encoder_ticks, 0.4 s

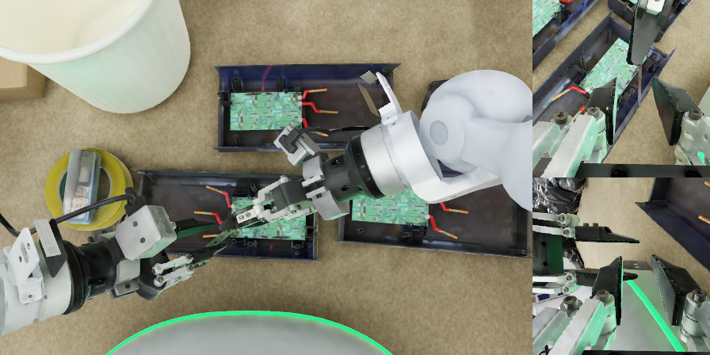R joints -13 70 -73 46 101 -41 -44, 345 65 157, -29 83 -48, 10 -47 -88, 22. L joints 41 -37 42 -90 -42 8 15, 331 91 153, 24 -65 -72, -85 -50 17, 28. Camera 301 1 713, 18 4 -98, 0 -100 -4
1897,2842,1216,2574,3201,1577,1551,22,2516,1622,2530,1027,1574,2144,2223,28

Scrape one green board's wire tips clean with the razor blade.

1898,2843,1215,2573,3203,1577,1550,0,2516,1622,2529,1027,1574,2144,2224,0
